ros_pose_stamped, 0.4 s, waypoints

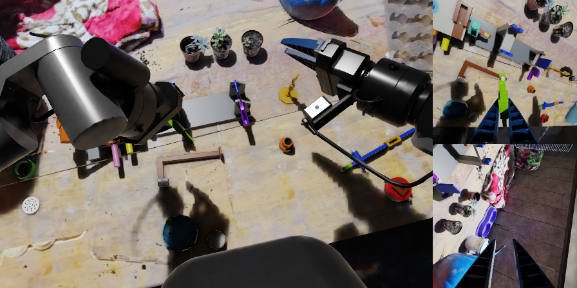R 473 -212 283, 74 59 -33, 12 37 92, 26. L 403 22 214, 19 -29 -94, 43 -84 35, 12. Camera 144 -7 841, 30 -6 -95, -21 -98 0
right_pose: {position: {x: 0.4728, y: -0.2122, z: 0.2828}, orientation: {x: 0.275, y: 0.769, z: 0.490, w: 0.305}}
right_gripper: {position: 0.0260}
left_pose: {position: {x: 0.4028, y: 0.0215, z: 0.2144}, orientation: {x: 0.957, y: 0.232, z: 0.057, w: 0.167}}
left_gripper: {position: 0.0119}

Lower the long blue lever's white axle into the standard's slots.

right_pose: {position: {x: 0.4716, y: -0.2520, z: 0.2484}, orientation: {x: 0.386, y: 0.778, z: 0.419, w: 0.265}}
right_gripper: {position: 0.0265}
left_pose: {position: {x: 0.3751, y: 0.0242, z: 0.1828}, orientation: {x: 0.958, y: 0.137, z: 0.187, w: 0.168}}
left_gripper: {position: 0.0000}
